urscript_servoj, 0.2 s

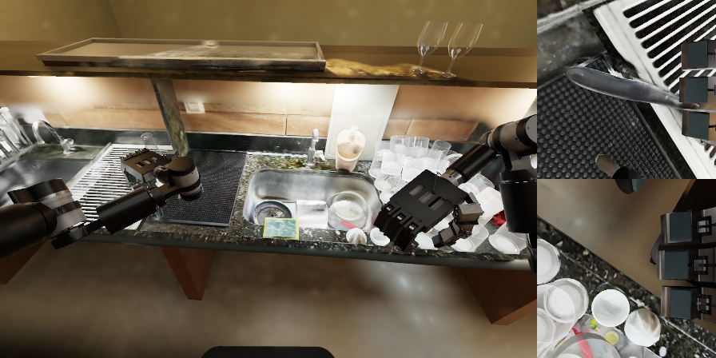R joints 152 -33 -106 -75 -53 -123 125, 386 -401 172, 10 -40 -91, -21 -90 38, 34, tips -111 -65 131, -103 -105 130, -78 -122 131, -57 -142 123. L joints -144 -65 -29 64 36 -104 96, 695 403 104, 0 -4 -100, -2 100 -4, 61, tips -112 60 135, -121 129 137, -96 148 136, -71 165 129. Torso joints 27. Base. Head 0 41. Camera 39 -2 692, 76 0 -65, 0 -100 0
servoj([2.6600, -0.5832, -1.8562, -1.3092, -0.9217, -2.1457, 2.1754]) # right
rq_move(179) # right
set_thumb([-0.111, -0.065, 0.131]) # right
set_index([-0.103, -0.105, 0.130]) # right
set_middle([-0.078, -0.122, 0.131]) # right
set_ring([-0.057, -0.142, 0.123]) # right
servoj([-2.5218, -1.1339, -0.5086, 1.1084, 0.6211, -1.8068, 1.6817]) # left
rq_move(120) # left
set_thumb([-0.112, 0.060, 0.135]) # left
set_index([-0.121, 0.129, 0.137]) # left
set_middle([-0.096, 0.148, 0.136]) # left
set_ring([-0.071, 0.165, 0.129]) # left
set_torso([0.027])
set_base([0.000, 0.000, 0.0000])
set_head([0.0010, 0.7168])

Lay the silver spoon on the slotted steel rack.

rq_move(182) # right
set_thumb([-0.111, -0.066, 0.131]) # right
set_ring([-0.056, -0.142, 0.123]) # right
rq_move(122) # left
set_thumb([-0.111, 0.059, 0.135]) # left
set_index([-0.121, 0.128, 0.137]) # left
set_middle([-0.097, 0.148, 0.136]) # left
set_ring([-0.072, 0.166, 0.129]) # left
set_base([0.009, -0.005, 0.0053])
